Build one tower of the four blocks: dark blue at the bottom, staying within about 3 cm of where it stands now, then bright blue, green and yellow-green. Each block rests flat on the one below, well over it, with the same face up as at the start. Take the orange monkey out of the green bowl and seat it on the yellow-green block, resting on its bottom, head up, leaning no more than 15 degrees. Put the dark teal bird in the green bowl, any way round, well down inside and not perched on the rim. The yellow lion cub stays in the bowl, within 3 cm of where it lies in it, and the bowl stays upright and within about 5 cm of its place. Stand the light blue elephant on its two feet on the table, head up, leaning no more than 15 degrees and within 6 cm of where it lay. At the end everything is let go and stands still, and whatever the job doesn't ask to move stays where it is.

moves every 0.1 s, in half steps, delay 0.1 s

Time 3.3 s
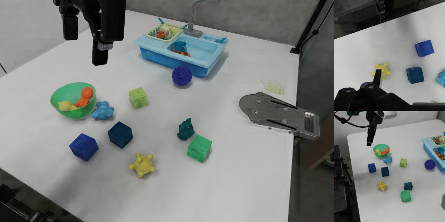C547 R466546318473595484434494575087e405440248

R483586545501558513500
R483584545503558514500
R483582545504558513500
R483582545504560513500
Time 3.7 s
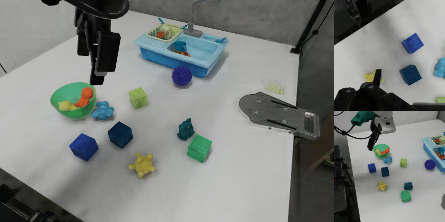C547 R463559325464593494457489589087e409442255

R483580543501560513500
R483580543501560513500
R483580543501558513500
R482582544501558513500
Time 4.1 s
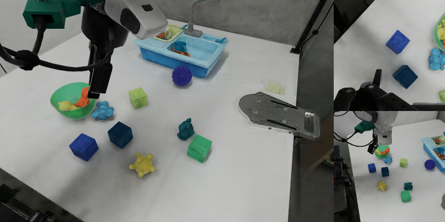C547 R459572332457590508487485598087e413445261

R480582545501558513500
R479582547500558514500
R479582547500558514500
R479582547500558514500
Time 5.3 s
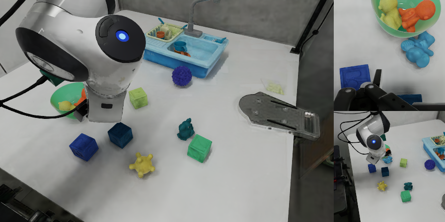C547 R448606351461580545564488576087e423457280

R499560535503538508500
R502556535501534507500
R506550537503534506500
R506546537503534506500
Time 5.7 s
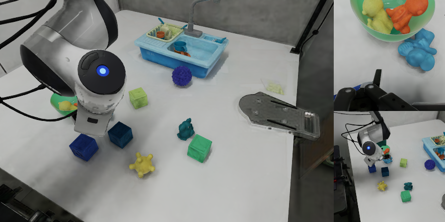C547 R445617356467578554580493559087e426463287

R506538528501526504500
R506534523500518503500
R509530523501514501500
R509526523503514500500
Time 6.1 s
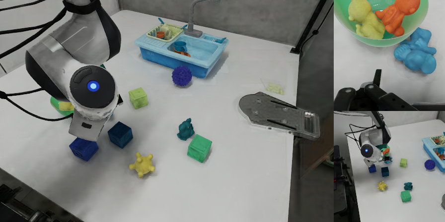C547 R444621359471577557586495551087e427467290

R507524521501512499500
R506524517500510500500
R506522517500510500500
R506522517500510500500
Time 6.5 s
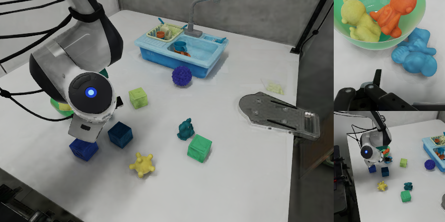C547 R444624361472576559588496548087e428469292

R506518517500508497500
R506514511500506497500
R507510510
R507506507
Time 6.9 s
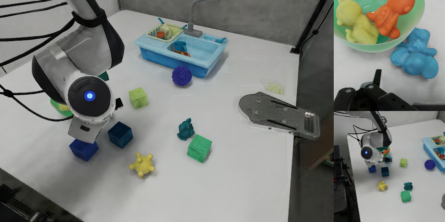C547 R443626363473576560589496545087e428471293

R509506506
R509504506
R506504506
R503504503
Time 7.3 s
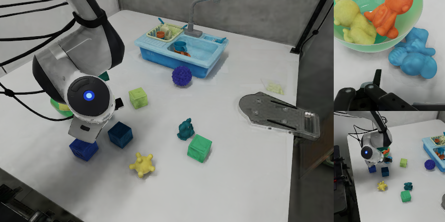C547 R444626363474576560589495545087e429471293

hold
hold
hold
hold
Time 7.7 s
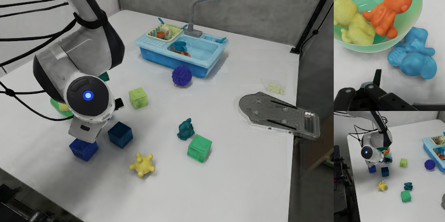C547 R444627363475576560590495544087e429472294

hold
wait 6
R496508510503500503500
R492520520507502504500
R487530530510502504500
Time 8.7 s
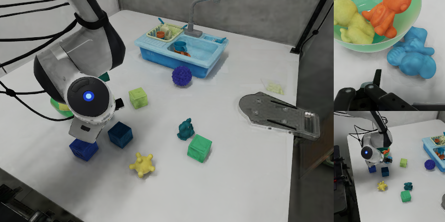C547 R444627364475576560590495543087e430473294

R485540535511502506500
R486544537509500506500
R487542535507500504500
R490536535
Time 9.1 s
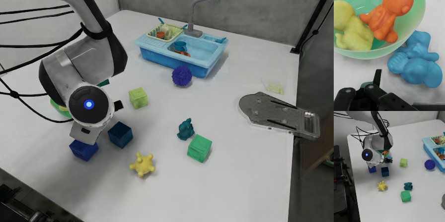C547 R442631367475574563590495543087e431477296

R490532533
R490526530
R492524526
R493518518
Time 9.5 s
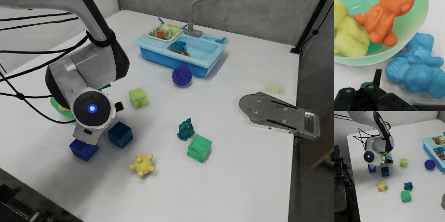C547 R441636371475573564591495542087e432482299

R493512513
R494506509
R496504507
R496502504501498501460
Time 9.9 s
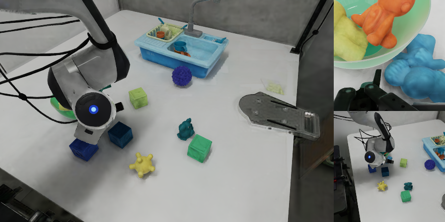C547 R441637372474573564591495542087e432483300

R496502504500498500460
R494502503500498500460
R496502501500500500460
R494504503500500500460
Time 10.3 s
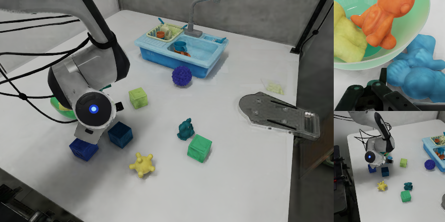C547 R441637373474572564591495542075e432483300

R494504503500500500460
R494504503
R494504503
R494504503
R494504503
R504494501
R513482499
R530466496
R545450491497496500490
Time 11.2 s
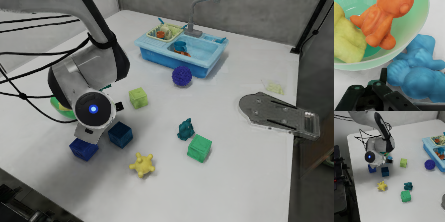C547 R442637373475572564591494542074e432482299

R542452488486490492490
R531456488474486483490
R518464487464484476490
R507470490459482473490
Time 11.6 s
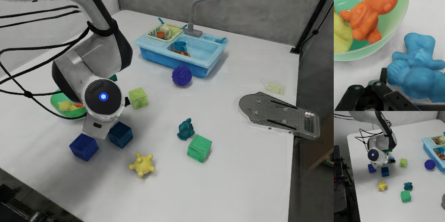C547 R448633372476579557587492548074e429480299

R504474493456480471490
R507476493457480469490
R513476490459482468490
R517476489459484468490
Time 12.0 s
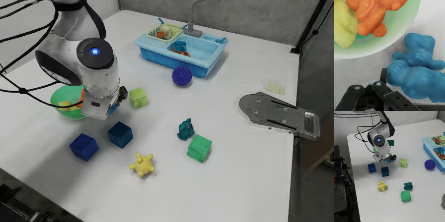C547 R447631372481590539581491559074e421478302

R518476487460484466490
R515474484459484465490
R513476482459484465490
R511482480459484468490
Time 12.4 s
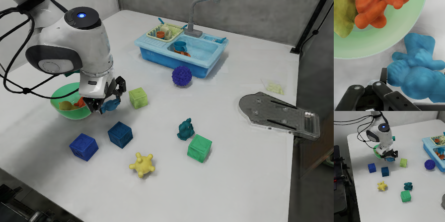C547 R449628373496598517571490570074e405478307

R510486479457484469490
R515490479456484471490
R520490486456484468490
R523488491456482468490
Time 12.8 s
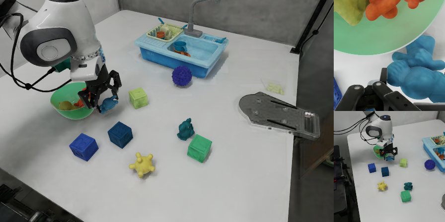C547 R449626370510599498562496578074e389480309

R523488494457482466490
R524488496457482466490
R524488496457482463490
R525486497457482463490
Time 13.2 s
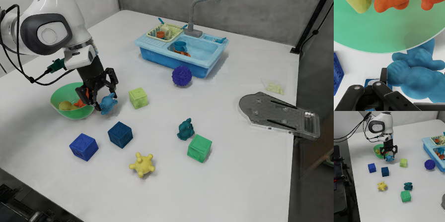C547 R449624370525595481553503585074e378487311

R525484500457482463490
R527484501457482463490
R525492503466488469490
R527500504474492475490
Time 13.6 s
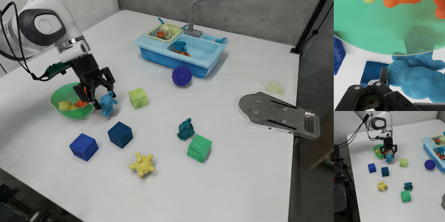C547 R449624370541585467545513588074e370496313

R525504503483496480490
R527504501486496483490
R524500498489498486490
R520492500490500487490
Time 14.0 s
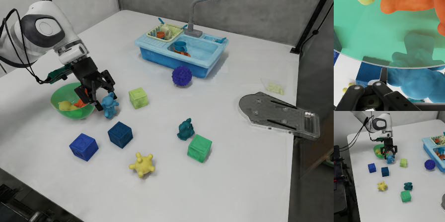C547 R451627371547580464542516589074e368502314

R517488497493502490490
R516484498494502492490
R517482497496502493490
R516482496496502493490
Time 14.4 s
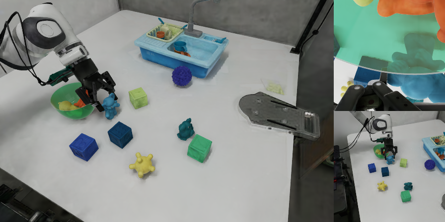C547 R451627371548579463542516589074e368504314

R516484496496504493490
R511488497497504494490
R507492499
R504498499
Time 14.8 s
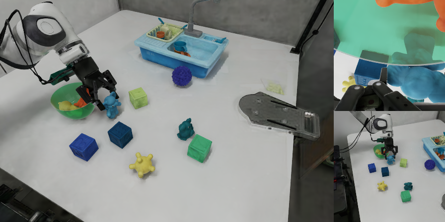C547 R452625371550577461544516589074e368504314

hold
hold
hold
hold
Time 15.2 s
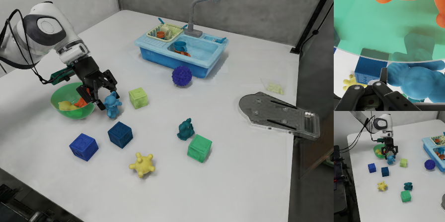C547 R453625370551577461544516588074e368504315

hold
R496502501
R496502501
R496502501
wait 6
R500510500504496499490
R501522501508494494490
R501522501508494494490
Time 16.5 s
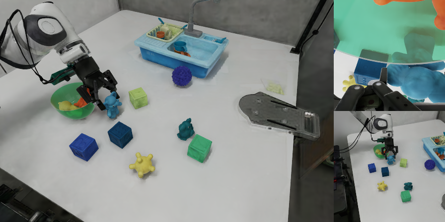C547 R452626371550577461544516588074e368504315

R503518500508496494490
R504510499506496494490
R504504499506496497490
R504504499506496497514
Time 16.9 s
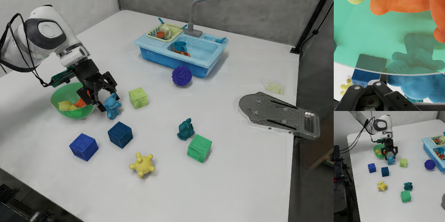C547 R452628371551577462544515589074e368505315

R504504499506496497513
R504504499504496496513
R503502497503498497508
hold
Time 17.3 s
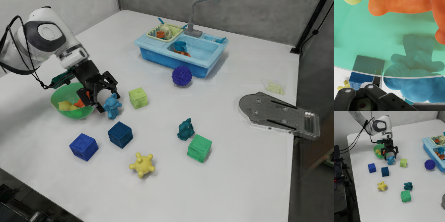C547 R453629371552578465542512590087e367505315

R500496500
R501494501
R504494501
R503494500
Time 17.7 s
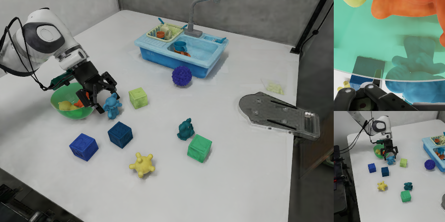C547 R453629371553577465542512590087e366505314

hold
hold
R490488504
R482476510
R466454517
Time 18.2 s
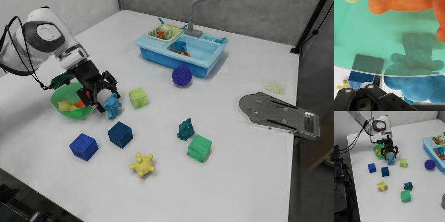C547 R453627372554577466542511590087e366504314

R452438523500502506500
R445434496507504516500
R442436468513506527500
R450450431517508537500
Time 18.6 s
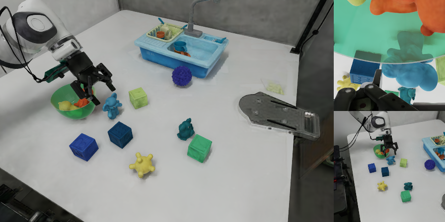C547 R448620374553579468541509591087e364499311

R454462410521506541500
R457474398523504545500
R453484394524502547500
R447490397524502547500
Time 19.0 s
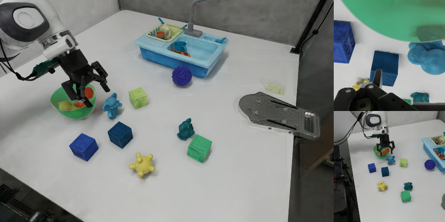C547 R446616362540588475543506590087e366484306

R446492401527502547500
R451492407527500547500
R456492411529500545500
R466486441523500537500
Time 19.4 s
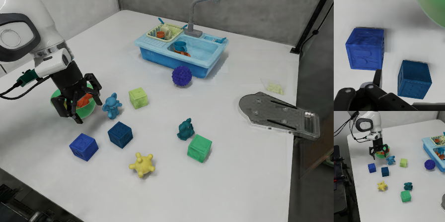C547 R442618349526595482543505590087e373472301

R471486449523500534500
R473488462521500530500
R474492463521500527500
R481492470516500521500
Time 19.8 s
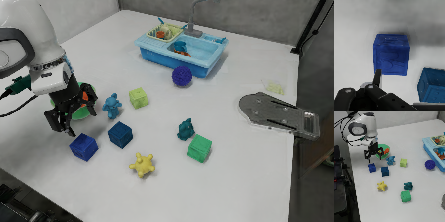C547 R438619339511599491544503590087e386463296

R487494479514500517500
R489498489513500513500
R490500493511498511500
R491502494509498508500
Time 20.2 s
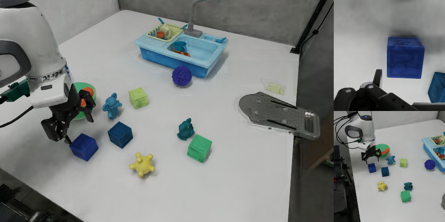C547 R437621335505600495544502590087e393461294

R494502494509500508500
R494502494510500507500
R496504493510500507500
R499500496509500506500
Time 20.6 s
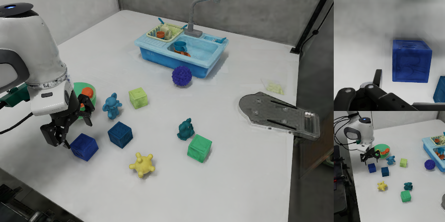C547 R436623333502600497544502590087e396461294

R500496500506500506500
R501492504
R500490508
R497490509
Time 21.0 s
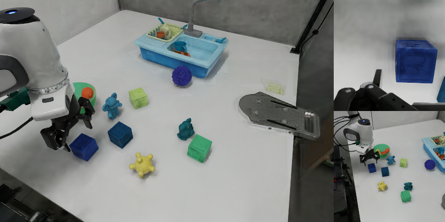C547 R436624332501600497544502590087e398461294

R497490509
R499490507
R500492506
R503494503
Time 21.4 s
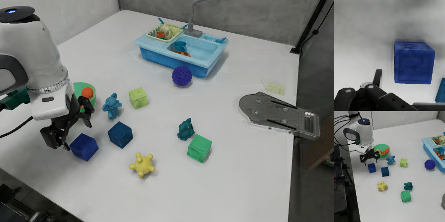C547 R436623333500600499544501590087e399460294

hold
hold
R496502496
R496504496
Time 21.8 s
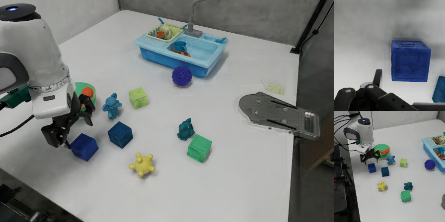C547 R437622333500600500544500590087e399460293

R497502497
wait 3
R500520500499502499500
R500540500499506499500
R500560500
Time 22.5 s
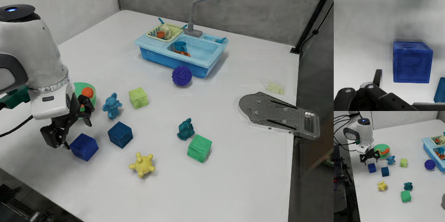C547 R435623333499600500545501589087e400461294

R506574503
R513580507
R516578510
R517560511
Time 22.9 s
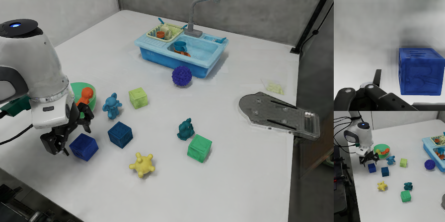C547 R434630332499600499546501589087e402465298

R514544511
R513528513
R510518513
R510514513503500497460
